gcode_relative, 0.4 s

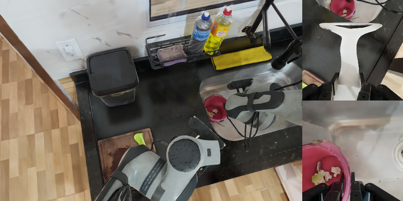R 543 -437 -49, 27 13 -95, -1 -99 -14, 13. L 336 -128 204, 14 -25 -96, -86 -50 0, 41. Camera 221 41 1033, 38 -10 -92, -24 -97 0

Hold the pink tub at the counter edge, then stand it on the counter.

T1 G91 G1 X1.1 Y-9.0 Z32.5 A0.1 B-0.1 C0.0 S0.3
T2 G91 G1 X0.0 Y0.0 Z0.0 A0.0 B0.0 C0.0 S2.4
